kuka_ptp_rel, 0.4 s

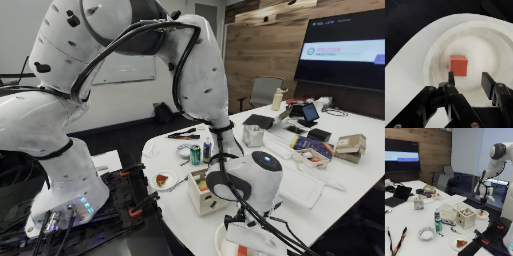R joints -34 42 -5 -121 10 162 -88, 420 -345 79, -1 1 -100, -64 77 2, 43. Camera 126 -511 649, 46 77 -44, 86 -52 0

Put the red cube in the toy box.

PTP_REL {A1 -0.93, A2 2.15, A3 0.82, A4 0.94, A5 0.17, A6 1.33, A7 -0.23}
GRIP(42.6)
